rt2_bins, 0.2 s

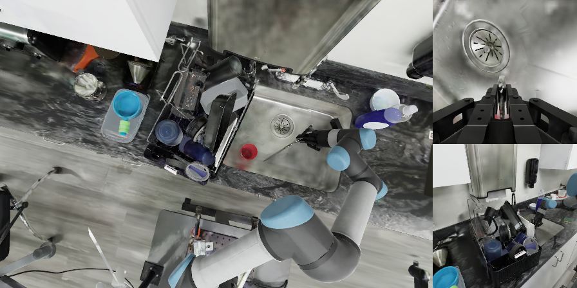R 696 -218 -40, -2 53 -85, -58 -70 -42, 10. Camera 455 127 1048, 11 2 -99, 25 -97 0

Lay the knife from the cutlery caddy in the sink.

0 129 125 105 128 128 128 254
